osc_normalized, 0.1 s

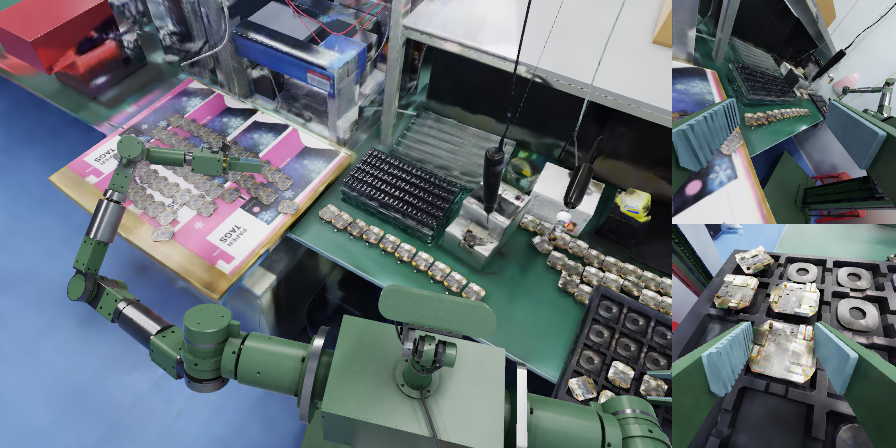R 216 -550 61, 10 71 -70, 99 -11 3, 53. L 494 458 248, 32 -91 -25, -69 -41 60, 80. Camera -264 66 1119, 58 14 -80, 23 -97 0

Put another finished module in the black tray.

[-0.001, 0.000, -0.005, -0.002, -0.003, -0.002, -0.55, 0.000, 0.000, 0.000, 0.000, 0.000, 0.000, -0.87]
